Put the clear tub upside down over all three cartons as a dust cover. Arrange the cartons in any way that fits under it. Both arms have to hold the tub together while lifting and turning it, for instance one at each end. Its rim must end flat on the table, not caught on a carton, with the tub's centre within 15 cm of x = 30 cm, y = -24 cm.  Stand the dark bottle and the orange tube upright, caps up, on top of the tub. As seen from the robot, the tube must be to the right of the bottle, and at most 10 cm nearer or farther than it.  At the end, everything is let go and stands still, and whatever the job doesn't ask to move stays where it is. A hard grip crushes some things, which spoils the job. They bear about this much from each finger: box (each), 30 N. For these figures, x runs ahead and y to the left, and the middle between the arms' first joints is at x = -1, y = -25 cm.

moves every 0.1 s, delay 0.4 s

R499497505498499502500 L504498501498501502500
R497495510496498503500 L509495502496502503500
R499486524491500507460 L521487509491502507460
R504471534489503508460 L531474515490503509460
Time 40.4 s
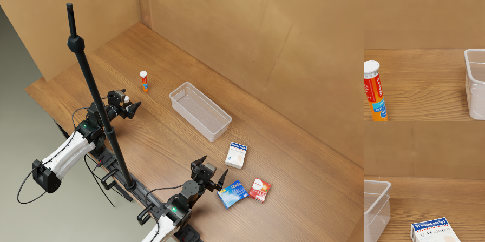C558 R534775376560504580580500440098 L442775458565508576575505435097

R512464544485508511472 L540469524486501512472
R518464546484513513490 L544468528484500514490
R520463549484514515500 L547468530483500514495
R520462550486515515500 L547468531484499514500
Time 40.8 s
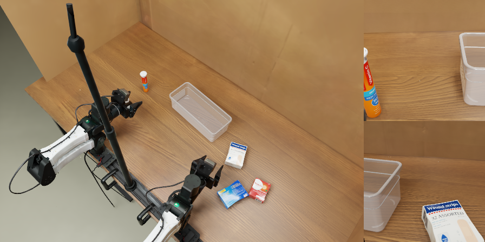C558 R532779381555519582583499445067 L447777459566522572573505432067

R519463552488515517500 L548468530484500513500
R518464555489514517500 L550469530484500513500
R516467556489513519500 L551471529484501514500
R514471557489512519500 L552474528483501514500
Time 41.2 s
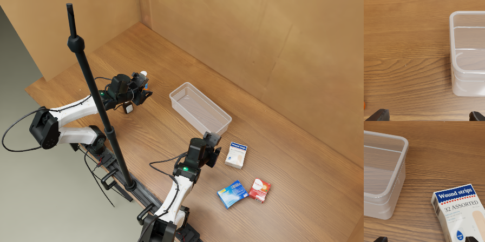C558 R534775397552554566580495441049 L461773468559554560570504429049

R509475552491510519500 L546478523485501512500
R505480546493509518500 L540482519487501510500
R500485528498507513500 L524486508491501506500
R497488515502505508500 L514489501495501501500
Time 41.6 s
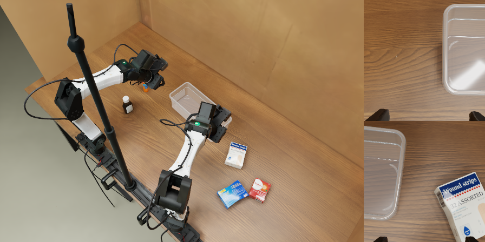C558 R539770412545580541574493433049 L476767477542580543569503427049

R496489505503504505500 L506490496
R499489506504503503500 L507491497
R501492508504502502500 L507493498
R501495507503502501500 L507494498
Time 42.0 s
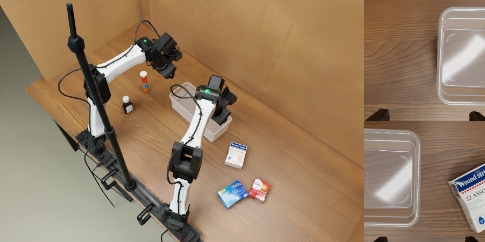C558 R540767423532592524570494429049 L484765483527592529568503427049

R501495506503502501500 L507494498
R502494505504502500500 L507495498
R501495504503502500500 L506497498
R501497503 L504499498
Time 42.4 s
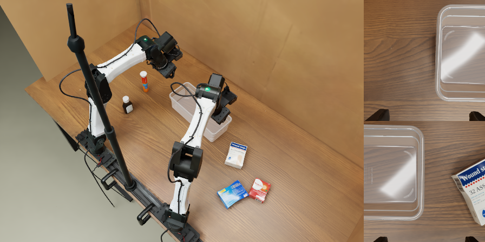C558 R539765423530592524569496428049 L484764483527592528568502427049

R501497503 L502500499
R501499501
hold
hold
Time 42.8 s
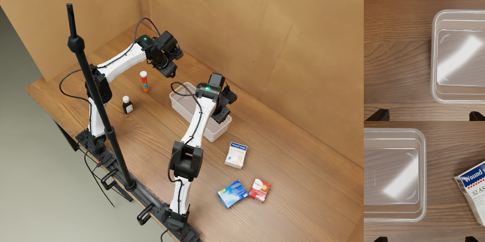C558 R539765423530592525568498427049 L486762482529592528568501427049

hold
hold
R503507501498500501500 L502506502499500501500
R505514502497500502500 L505511504498500502500
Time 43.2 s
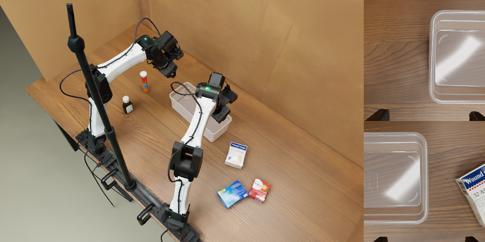C558 R539764424530592526568499426049 L486762482529592527568501427049

R510526507495500504500 L509524506496500505500
R512533510495500505500 L511533507495500506500
R513542513493498507500 L513544509493499508500
R512547514492497509500 L513550510492499509500
R512550515492497510500 L513552511492498509500
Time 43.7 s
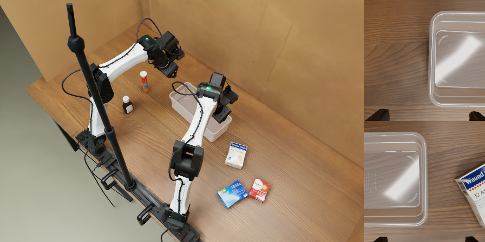C558 R540766425529593524567498426049 L487764483528592526568501427049

R512552514492496510500 L513552511492498509500
R511551513492496510500 L512549511492499508500
R510549513492496510500 L512549512492499508500
R507542511493496509500 L509541510493499507500
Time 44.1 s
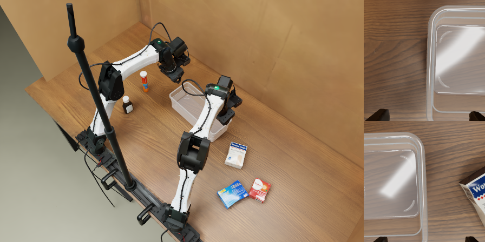C558 R545781429522596516566498425049 L492780486519596518568501427049

R504536509494496508500 L507535508494499505500
R499518503496496506500 L501517504497499503500
R496505500498496504500 L498503502
R496498499500497502500 L496496501
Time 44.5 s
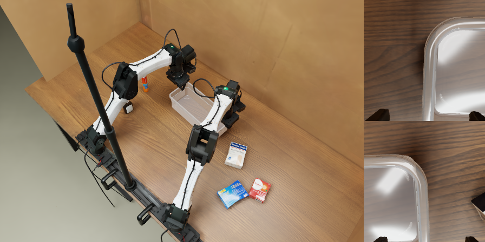C558 R550798433512599507566497425049 L497797490508599509569501427049

R498497500500497501500 L497496502
R498498499 L497497502
R498498499 L497496502
R498499498 L497496502
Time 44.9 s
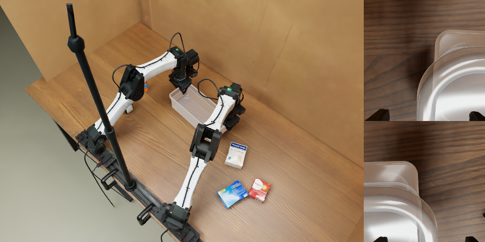C558 R550805434506600503567498426049 L498804490504600504569501427049

R498500499 L497497502
L497497502
L497497501
L498497501
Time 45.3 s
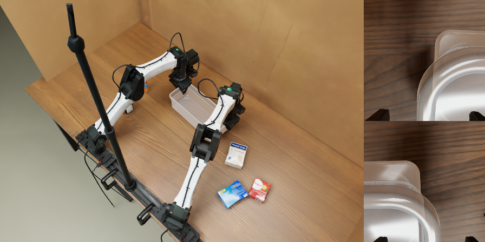C558 R550805435506600503568498427049 L498804490504600504569501427049

L498497500
L499497500
L499497500
L500496501
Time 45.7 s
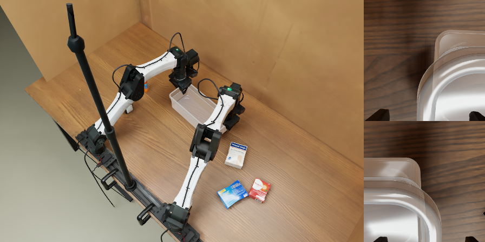C558 R550805434505600503569498428049 L498804490504600504569501427049

L500495501
L500496501
L500497501
hold
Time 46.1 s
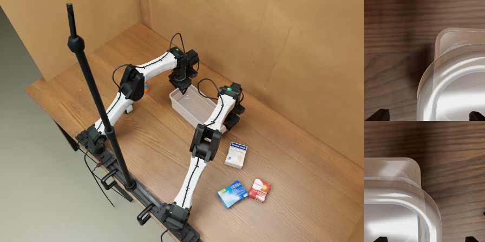C558 R550805434505600503569498428049 L497805490503600504569501427049

hold
hold
hold
R500500500500500500460 L499501500499500500460
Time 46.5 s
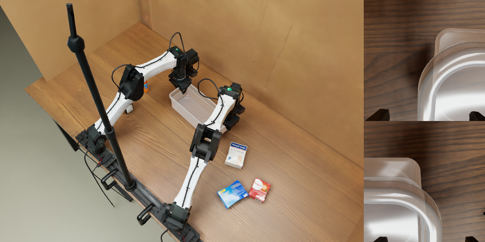C558 R550805434505600503569498428049 L498804490504600505569501427049

R500500500500500500460 L499500500499500500460
R500500500500500500475 L500500500499500500473
R500500500500500500491 L501500499499501500490
R500500500500500500492 L501500500500501500491
R500500500500500499492 L502500501501500500492
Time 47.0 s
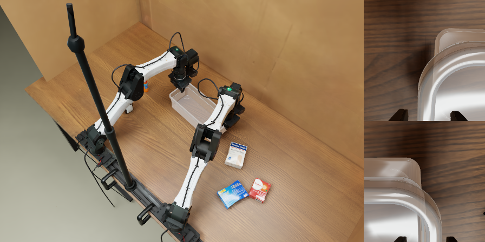C558 R550805434505600503569498428018 L497804490504600505569501427018

R500500500500500499493
R501492502502500498493 L503491502502500499492
R502483505503499497493 L505483505503500497492
R500473499502499497493 L503475500503500497492
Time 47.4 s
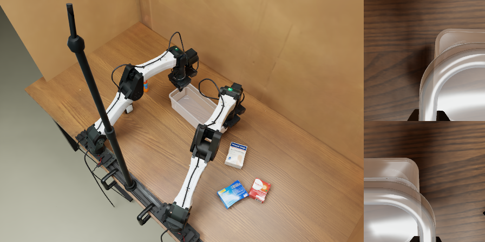C558 R550805434504600503568499427009 L497804490504600504569500427009

R498466492501500496493 L500472494502500498492
R500466490506500490493 L500471490507501493492
R504460490512500483493 L505465491514501486492
R509464488518500476493 L508468491520500479492
R513475487520500473493 L511480490523500477492
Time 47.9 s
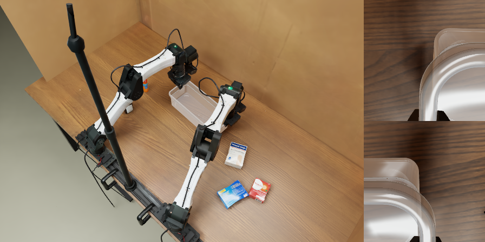C558 R550802435504600505569501427008 L497799491504600504569500427009

R514491485519500473493 L512496489523500478492
R515502483517501474493 L512507488521500479492
R516505484517502474493 L513510490521499479492
R517502485517502473493 L513509490521499479492
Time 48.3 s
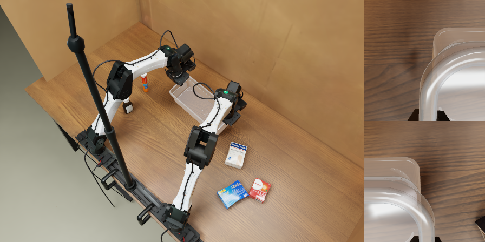C558 R553793436521595525569503428008 L499791491524594523569500427009

R518508486516502474493 L514514491521499480492
R518517486514502475493 L514521491520499481492
R516517486514502475493 L513522491520499481492
R515522487514502476493 L513527492519499482492
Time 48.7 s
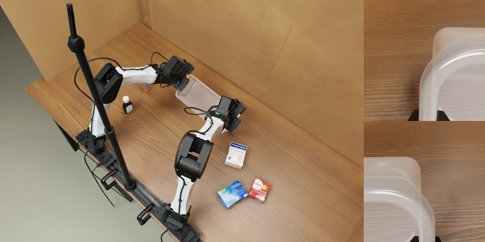C558 R559794437547572550570504429008 L505791491550572548568501427009

R508534489511502480493 L506537493516498485492
R504539491509502483493 L502541495514498487492
R501536494505502488493 L501540497509497491492
R501533497502502492493 L502536498505497495492
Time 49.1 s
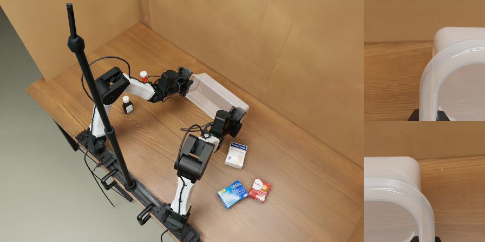C558 R566791438565534568571503430008 L512789492568534565569501427009

R501520496500502495493 L501523497502498497492
R501508496500502496493 L501511498502498498492
R501502497499502497493 L500505498501498499492
R501502497499502498493 L501504498
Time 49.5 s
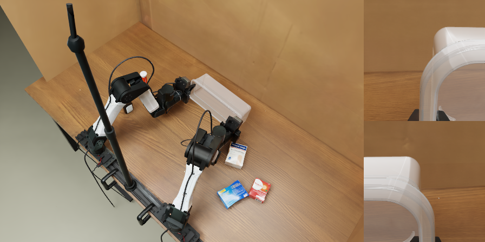C558 R569799439570508571571503430008 L514797492572508569569502427009

R501502497499502498493 L501504499
R501502497499502498493 L501504499
R501502497499502498493 L501504499
R501501498498502498493 L500504499
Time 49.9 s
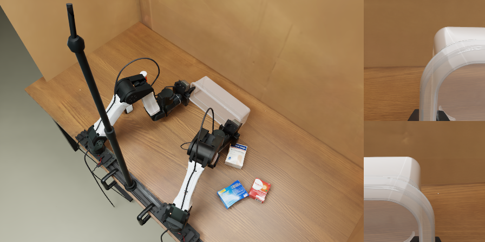C558 R568802438570505572572502430008 L514801492572506569569502428009

R501501498498502499493 L500504499
R501501498 L500503499
R501501498
R501501498
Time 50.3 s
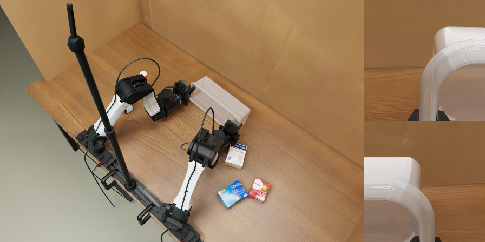C558 R568802438570505571571502430008 L514801492572505569569501428009

hold
hold
hold
hold
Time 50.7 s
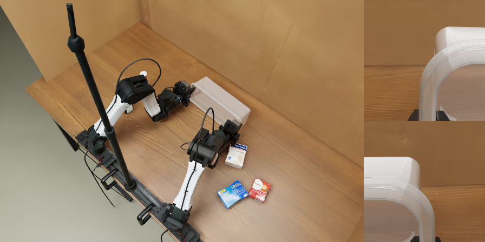C558 R569802438570505571571501430008 L514802492571505570570501428009

hold
R499498497500501500533 L498497498501500500532
R497495496500501500533 L497495496501500500532
R493489492500499502521 L492491493498501502521
R489484489500497505500 L487488492496502504500
R484472480497495511500 L476476488490502509500
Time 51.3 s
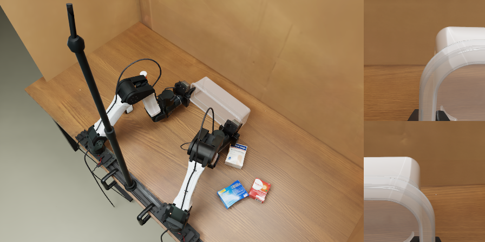C558 R569803438571505570570500429014 L514801492571505570571501429014

R480463472495493516500 L469464486485502512500
R487458475496490517540 L473450496483502510500
R496458485500486518540 L480443508483501507500
R500474486497482520535 L482454516480501509500
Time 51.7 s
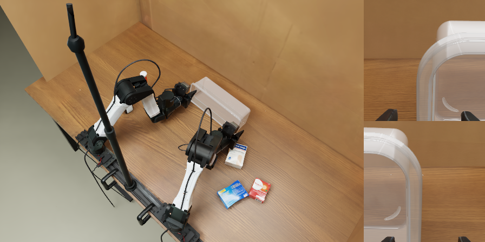C558 R567806432574516565567493426040 L511802489568512572572503431039

R498483487494479521518 L482459519479501510500
R496484491493477520508 L483471518476502512500
R495483493492475519500 L485481517473502514500
R494488490489473520500 L483482516472502514500
